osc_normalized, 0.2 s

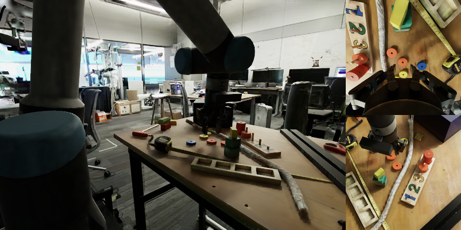R 507 87 53, 5 14 -99, -93 37 0, 45. Camera -1 -319 250, 61 76 -21, 78 -63 -2

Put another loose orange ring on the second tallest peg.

[0.002, -0.002, -0.053, 0.000, 0.000, 0.000, -0.06]
